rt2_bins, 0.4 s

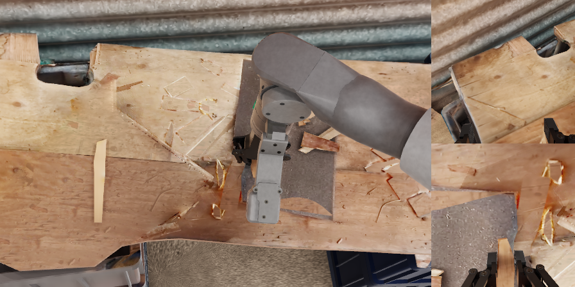R 450 -155 49, -2 -2 -100, 9 100 -2, 18. L 467 411 197, 74 -36 -57, -43 -90 1, 72. Camera 150 -2 845, 38 -10 -92, -4 -99 10

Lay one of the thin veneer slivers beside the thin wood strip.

0 115 169 128 129 127 136 204 128 128 128 128 128 128 0
